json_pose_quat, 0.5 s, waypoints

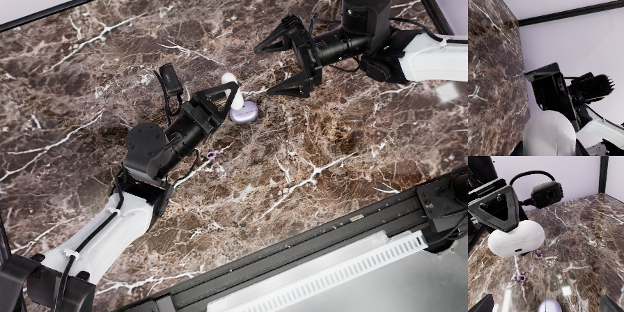R 358 -68 169, 10 98 -18, 98 -14 -18, 89. L 334 15 187, 41 -91 -6, -11 -12 99, 40. Camera 126 91 766, 17 -7 -98, -37 -93 0
{"right": {"position": [0.358, -0.068, 0.169], "rotation": [0.469, -0.615, -0.461, -0.435], "gripper": 0.089}, "left": {"position": [0.334, 0.015, 0.187], "rotation": [0.656, 0.722, 0.101, 0.193], "gripper": 0.040}}

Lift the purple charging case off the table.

{"right": {"position": [0.351, -0.056, 0.143], "rotation": [0.364, -0.784, -0.346, -0.365], "gripper": 0.090}, "left": {"position": [0.297, 0.070, 0.154], "rotation": [0.494, 0.844, -0.052, 0.200], "gripper": 0.036}}
